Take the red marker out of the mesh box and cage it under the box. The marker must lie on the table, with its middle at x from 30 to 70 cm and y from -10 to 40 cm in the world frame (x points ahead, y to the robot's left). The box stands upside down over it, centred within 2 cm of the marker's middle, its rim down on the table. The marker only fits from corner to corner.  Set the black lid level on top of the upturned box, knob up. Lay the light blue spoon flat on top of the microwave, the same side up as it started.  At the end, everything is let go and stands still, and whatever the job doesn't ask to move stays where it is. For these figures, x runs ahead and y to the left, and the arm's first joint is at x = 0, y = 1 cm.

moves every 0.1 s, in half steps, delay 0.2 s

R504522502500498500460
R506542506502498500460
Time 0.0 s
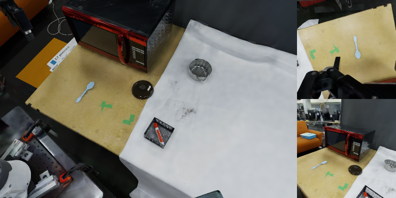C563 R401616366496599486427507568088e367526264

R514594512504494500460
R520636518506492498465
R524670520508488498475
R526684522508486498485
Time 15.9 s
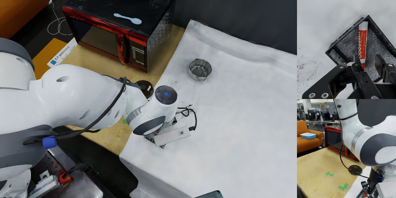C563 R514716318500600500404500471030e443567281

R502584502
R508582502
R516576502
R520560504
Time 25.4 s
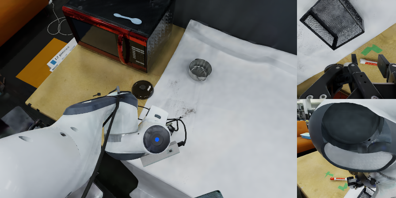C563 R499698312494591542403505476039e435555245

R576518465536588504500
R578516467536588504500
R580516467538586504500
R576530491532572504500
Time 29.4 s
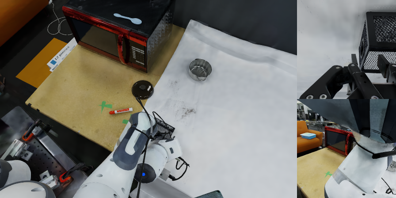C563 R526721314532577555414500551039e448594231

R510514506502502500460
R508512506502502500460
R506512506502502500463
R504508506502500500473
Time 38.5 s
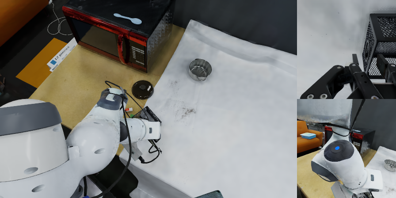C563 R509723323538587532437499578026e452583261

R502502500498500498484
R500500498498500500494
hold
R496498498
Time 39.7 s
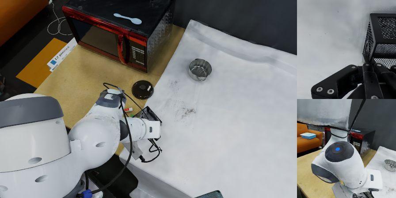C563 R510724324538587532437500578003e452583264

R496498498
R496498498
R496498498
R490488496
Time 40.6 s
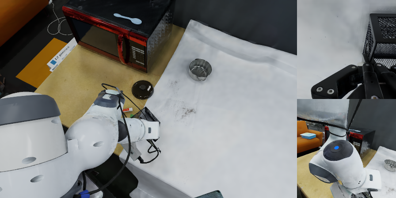C563 R507720322537588531437500578003e449576266

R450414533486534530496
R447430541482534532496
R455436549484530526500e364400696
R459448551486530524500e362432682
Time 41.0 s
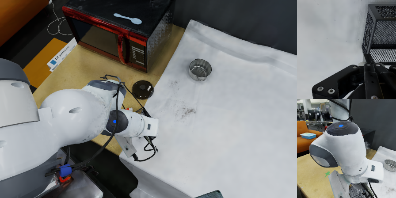C563 R501713321527594521447496585000e440564277

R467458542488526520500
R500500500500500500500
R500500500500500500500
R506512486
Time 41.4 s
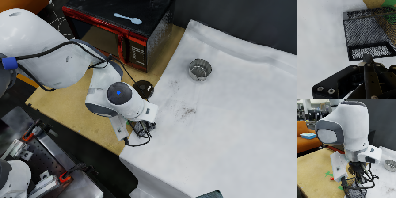C563 R496705329519597513459496591000e425553298

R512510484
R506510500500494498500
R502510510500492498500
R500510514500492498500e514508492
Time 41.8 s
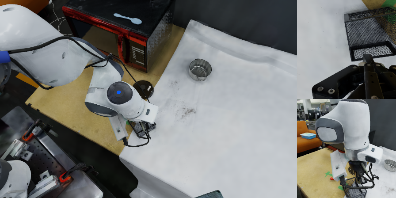C563 R497705325519597513460496592000e424553299

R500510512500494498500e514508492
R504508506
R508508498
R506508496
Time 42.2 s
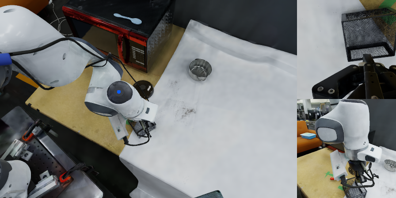C563 R496705327518597514457495590000e425553298

R504506498
R502504500
hold
hold
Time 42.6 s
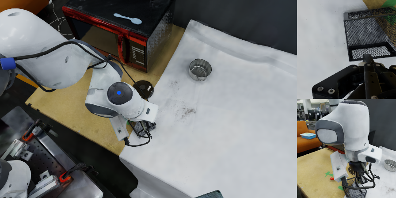C563 R497706327519597513457496590000e425553298

hold
hold
hold
R498498494502496496540
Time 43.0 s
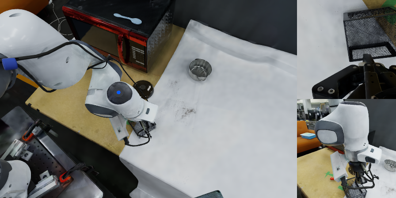C563 R497706327520597513458496591000e426554297

R494498486502492492540
R484498464504484486537
R475500440504476480527
R473508432504474478518
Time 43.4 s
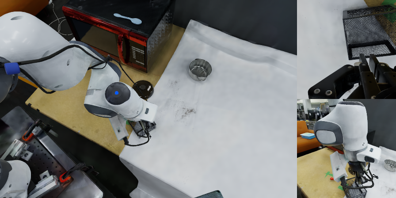C563 R496706326524596516455497589026e430554290

R477516432504474480508
R487530456502480486500
R494542482500486494500
R496538502498492498500
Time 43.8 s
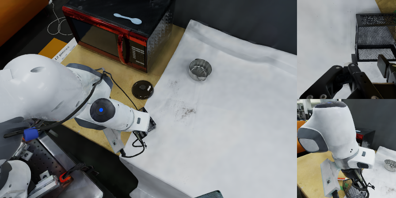C563 R495707317532592521446499584039e438557276

R498530512498494498500
R502518512498494498500
R504514506498494498500
R504510502498494500500
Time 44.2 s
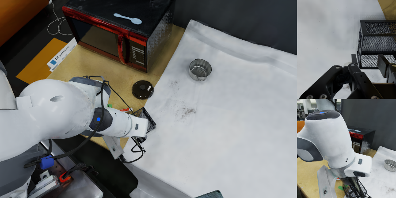C563 R494710318532592522445499584039e441560271

R504510500
R502510498
R500510498
R500510498
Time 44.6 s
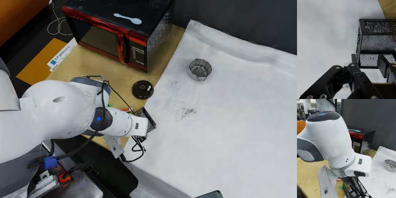C563 R494710318532592522445499583039e442561271

R500508496
R500506496
R500502496e496498510
R500500494e496496510
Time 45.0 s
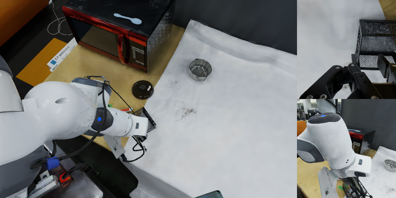C563 R494711318532592522443500582039e442562271

R500500496
hold
R496496506
R496496506
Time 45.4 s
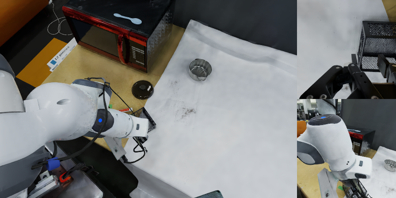C563 R495712317532592522443501582039e442562272

R498494504
R500494500
R500492496
R500492496
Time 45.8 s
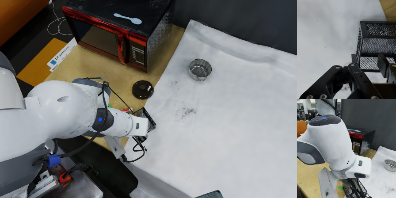C563 R494712318532592522443500582039e442562273

R500494496
R498496498
R496500498
R494502498
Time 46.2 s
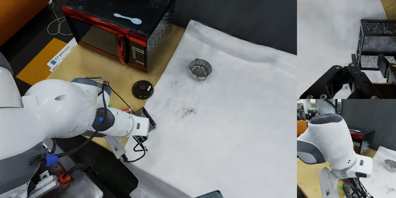C563 R495711318532592522443500582039e442561273

R494502498
R494502498
hold
hold
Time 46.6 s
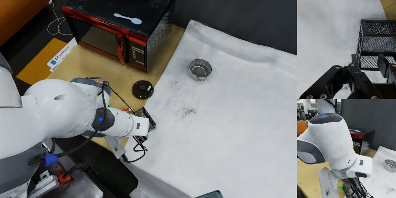C563 R494712318531592522443500582039e441561273

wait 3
R504504502
R508510504500502500500
R514524508500504500500
R520538512500506502500
R524552516500506502500
